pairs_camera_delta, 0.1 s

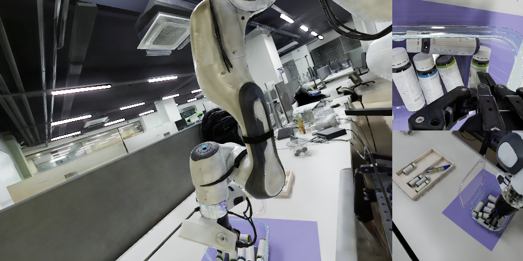R 75 362 498, 16 92 35, -90 0 43, 0. Camera 434, -38 -92 -6

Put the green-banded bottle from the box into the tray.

position x=+15 y=-1 z=-10 rotation rx=-0.5 ry=+0.5 rz=-0.6
